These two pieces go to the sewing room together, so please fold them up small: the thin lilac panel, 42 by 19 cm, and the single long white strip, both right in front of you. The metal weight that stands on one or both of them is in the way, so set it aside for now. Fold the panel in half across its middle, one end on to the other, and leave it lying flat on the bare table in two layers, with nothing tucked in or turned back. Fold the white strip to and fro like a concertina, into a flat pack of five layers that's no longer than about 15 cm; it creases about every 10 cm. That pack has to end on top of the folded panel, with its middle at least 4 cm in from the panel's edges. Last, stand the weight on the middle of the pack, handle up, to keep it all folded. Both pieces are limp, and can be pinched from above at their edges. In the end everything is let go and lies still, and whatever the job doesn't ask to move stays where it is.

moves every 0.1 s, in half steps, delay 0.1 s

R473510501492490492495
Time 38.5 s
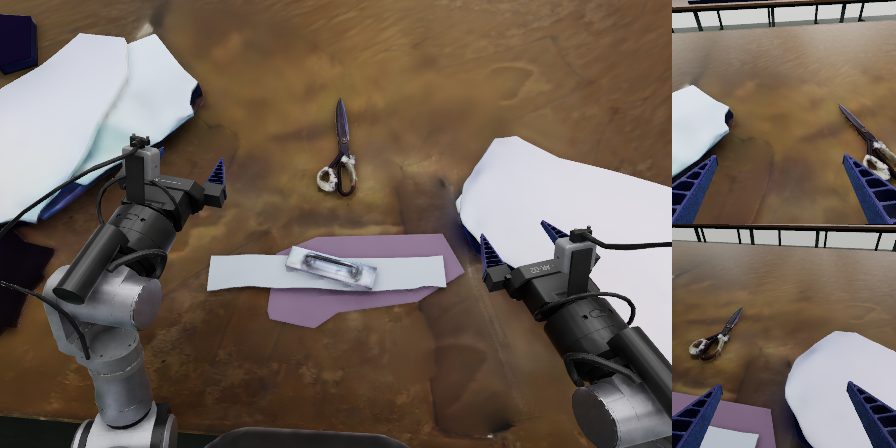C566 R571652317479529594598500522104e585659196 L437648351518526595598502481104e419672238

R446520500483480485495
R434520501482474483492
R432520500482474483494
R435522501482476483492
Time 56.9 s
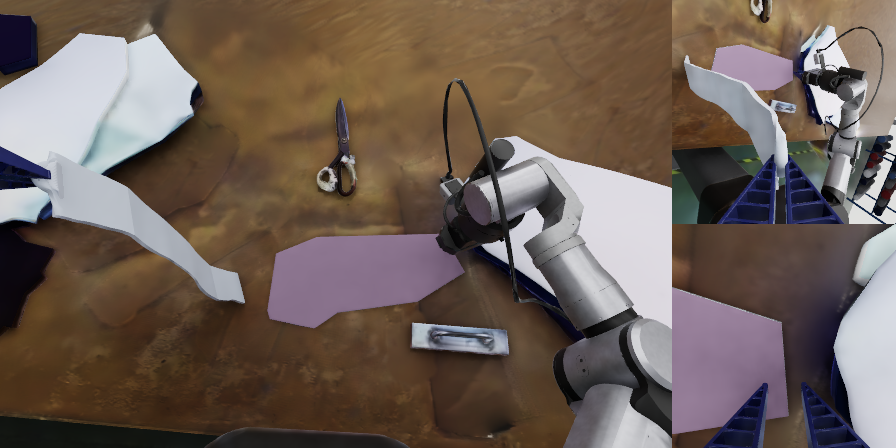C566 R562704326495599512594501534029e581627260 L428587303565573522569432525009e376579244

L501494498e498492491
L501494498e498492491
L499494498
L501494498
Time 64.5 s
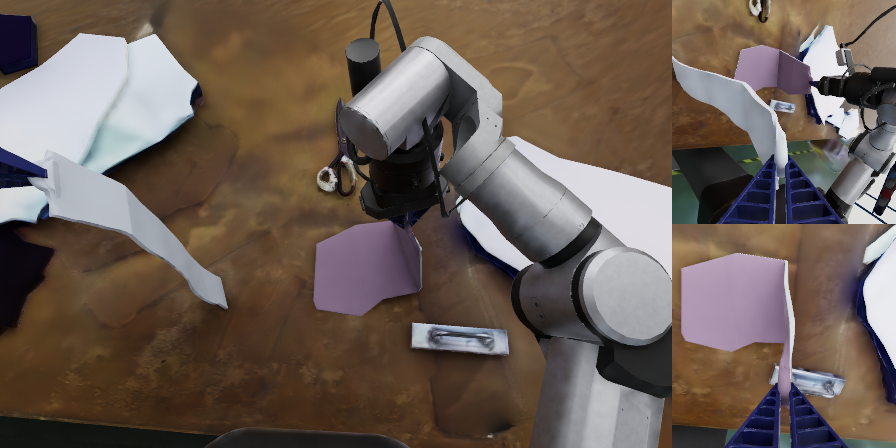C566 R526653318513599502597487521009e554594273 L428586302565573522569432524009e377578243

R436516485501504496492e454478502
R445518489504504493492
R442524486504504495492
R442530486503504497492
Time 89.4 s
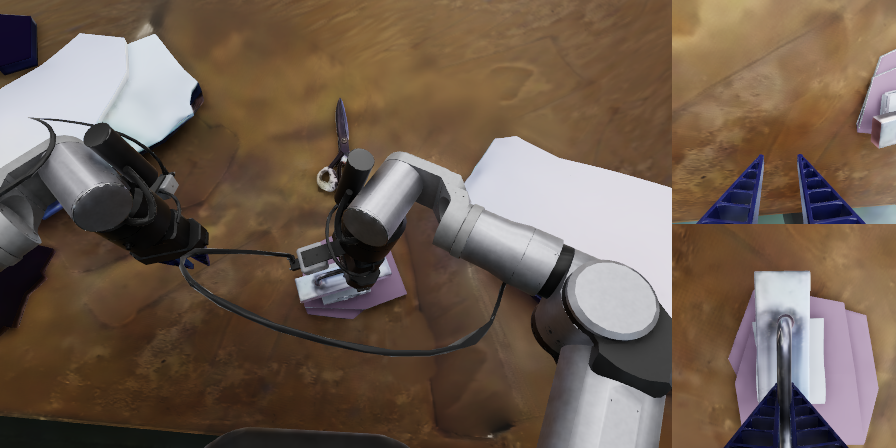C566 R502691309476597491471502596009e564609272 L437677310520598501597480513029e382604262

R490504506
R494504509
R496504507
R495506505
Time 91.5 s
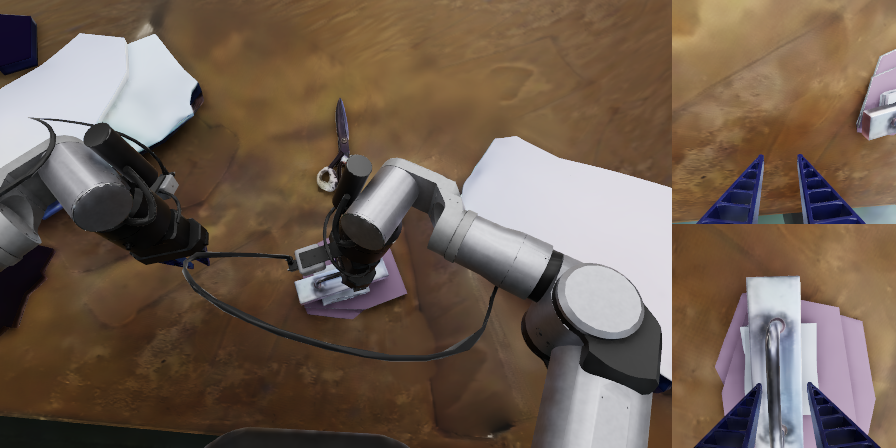C566 R500694310474596492471500596039e564613272 L437677310520598501597480513029e382604262

R503504497
R514456502499500498506
R525408507499500498506
R522380516503500503508
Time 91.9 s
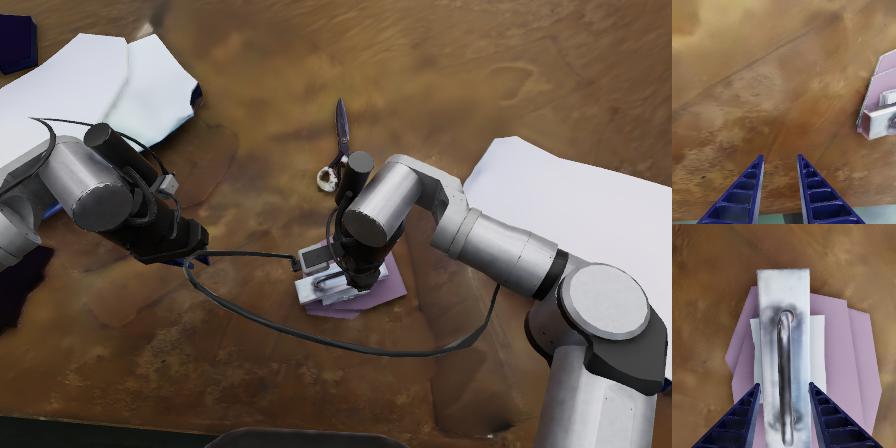C566 R503685311475596491471502596044e565609272 L437677310520598501597480513029e382604262

R524384513501500502506
R512432508e505482497
R500478506e500506500
hold
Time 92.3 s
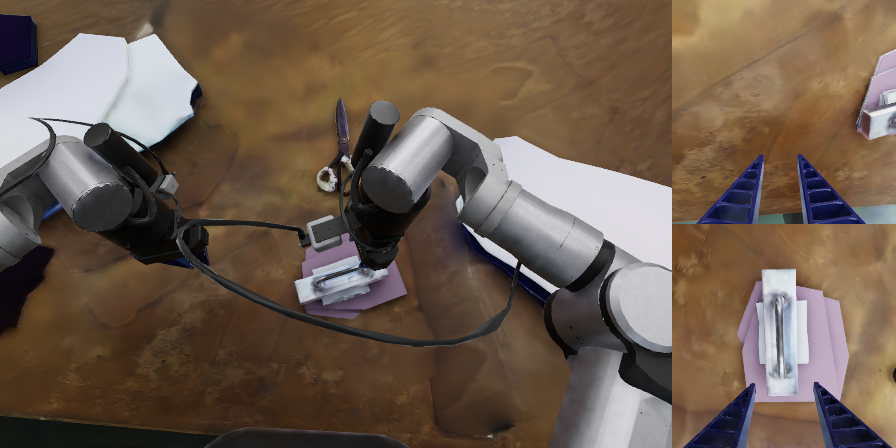C566 R506671312475596491471501596049e567603271 L437677310520598501597480513029e382604262

hold
hold
hold
hold
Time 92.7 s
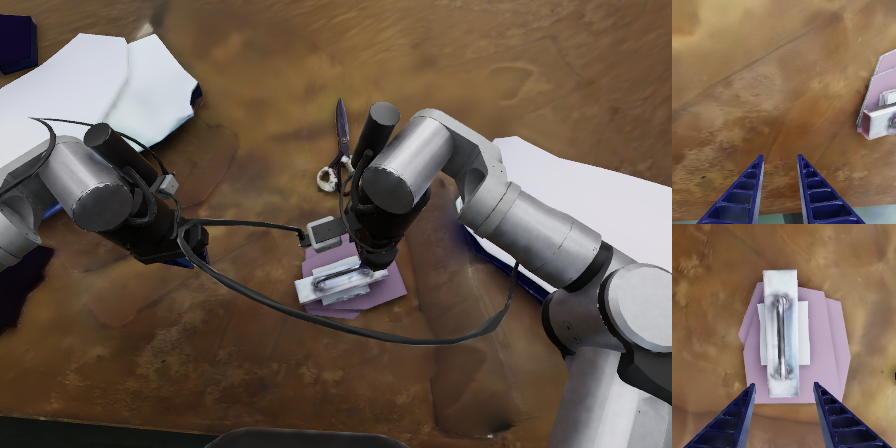C566 R506671312475596491471501596049e567603271 L437677310520598501597480513029e382604262

hold
hold
hold
hold
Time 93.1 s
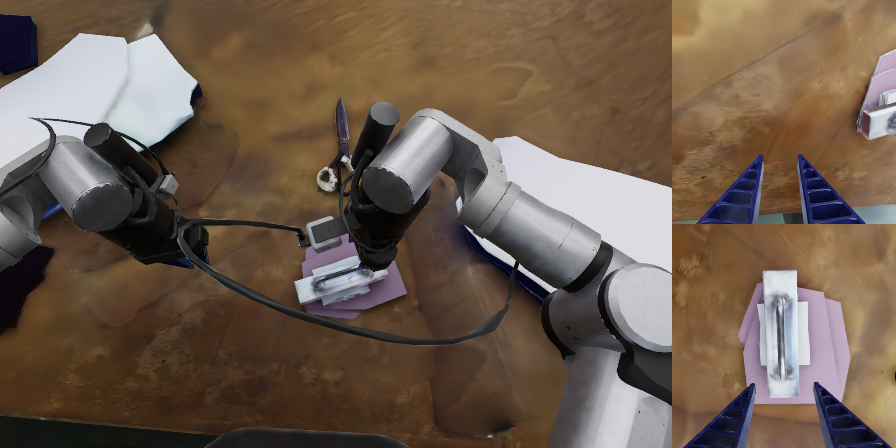C566 R506671312474596491471501596049e567603271 L437677310520598501597480513029e382604262

hold
hold
hold
hold
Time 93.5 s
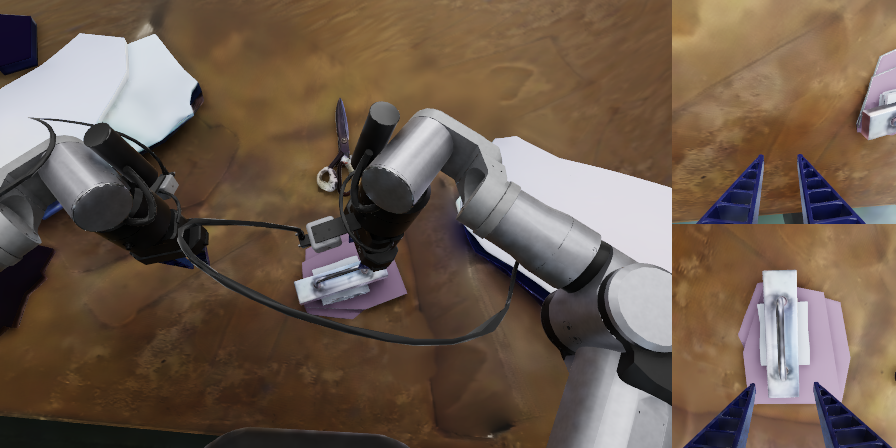C566 R506671312474596491471501596049e567603271 L437677310520598501597480513029e382604262

hold
hold
hold
hold
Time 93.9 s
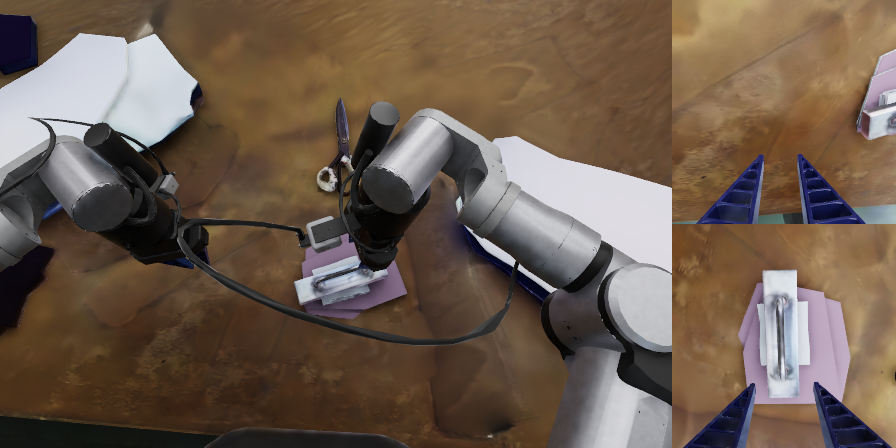C566 R506671312474596491471501596049e567603271 L437677310520598501597480513029e382604262

done
